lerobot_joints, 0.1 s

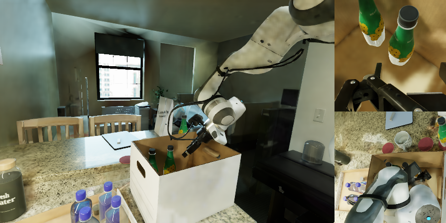R joints -30 19 31 -131 83 163 60, 594 27 202, 49 41 -77, 64 -77 0, 83. Camera -7 479 549, 86 -48 -19, -48 -87 4
{"j1.pos": -30.0, "j2.pos": 18.8, "j3.pos": 30.9, "j4.pos": -131.2, "j5.pos": 82.8, "j6.pos": 162.8, "j7.pos": 60.1, "grip.pos": 94}

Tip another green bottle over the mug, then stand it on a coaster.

{"j1.pos": -28.0, "j2.pos": 25.9, "j3.pos": 31.3, "j4.pos": -126.1, "j5.pos": 85.9, "j6.pos": 166.3, "j7.pos": 55.9, "grip.pos": 93}
